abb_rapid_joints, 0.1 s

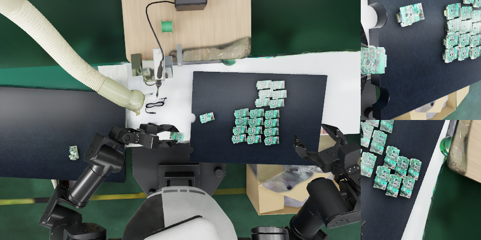R joints 26 -24 -45 -145 33 70 98, 270 -442 259, 53 23 -82, 38 -93 -1, 92. L joints 11 36 -26 -122 -10 22 -67, 209 13 93, -16 -77 -61, -99 15 7, 31. Camera 453 -4 1176, -16 0 -99, -1 -100 0
T_ROB_R: MoveAbsJ [25.9,-23.5,-45.3,-145.5,32.7,70.2,97.7], vmax, fine, tool0;
T_ROB_R: g_MoveTo 92.4;
T_ROB_L: MoveAbsJ [11.1,36.4,-26.4,-122.3,-10.1,21.6,-67.4], vmax, fine, tool0;
T_ROB_L: g_MoveTo 31.3;

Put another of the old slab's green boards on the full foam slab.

T_ROB_L: MoveAbsJ [0.3,30.6,-39.1,-119.1,-14.3,27.2,-68.0], vmax, fine, tool0;
T_ROB_L: g_MoveTo 0.0;
